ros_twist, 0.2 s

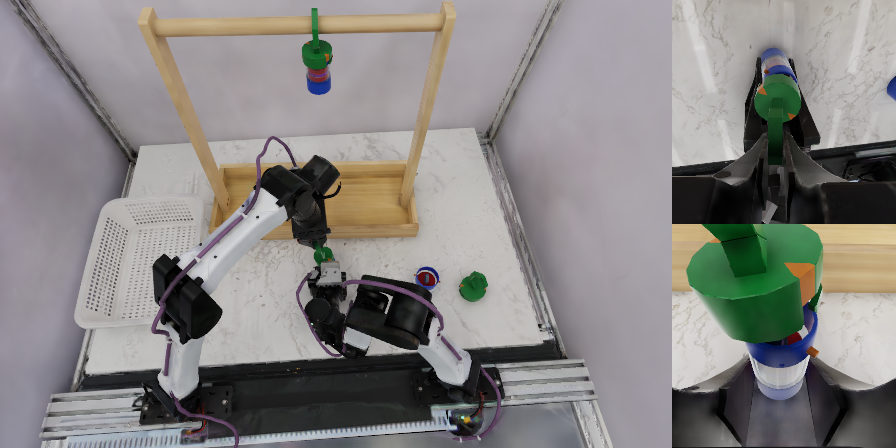R 299 -27 29, 99 -5 -12, -4 -100 2, 40. L 308 -7 175, 23 -14 -96, 1 -99 15, 10. Camera -105 -36 965, 50 -2 -87, -6 -100 -1

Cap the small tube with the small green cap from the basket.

right_twist: {linear: {x: 0.000, y: 0.000, z: 0.000}, angular: {x: 0.00, y: 0.00, z: 0.00}}
right_gripper: {position: 0.000}
left_twist: {linear: {x: 0.006, y: 0.001, z: -0.005}, angular: {x: 0.00, y: 0.00, z: 0.00}}
left_gripper: {position: 0.000}
